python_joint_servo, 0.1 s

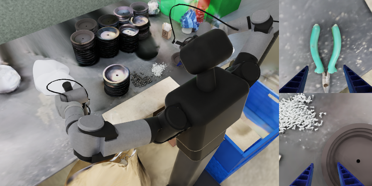R joints 48 -123 -48 -123 87 -41 116, 395 -282 51, 42 18 -89, 40 -92 0, 43. L joints 62 116 58 -101 110 68 120, 325 435 35, 6 -6 -100, -69 -72 0, 63. Camera -265 529 987, 51 -38 -78, -60 -80 0
right.servo_j([0.833, -2.145, -0.840, -2.153, 1.510, -0.718, 2.018])
right.gripper.move(0.043)
left.servo_j([1.082, 2.018, 1.004, -1.757, 1.917, 1.185, 2.101])
left.gripper.move(0.063)

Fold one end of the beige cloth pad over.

right.servo_j([0.800, -2.126, -0.859, -2.155, 1.475, -0.762, 1.999])
right.gripper.move(0.044)
left.servo_j([1.055, 2.005, 1.024, -1.752, 1.921, 1.233, 2.101])
left.gripper.move(0.064)
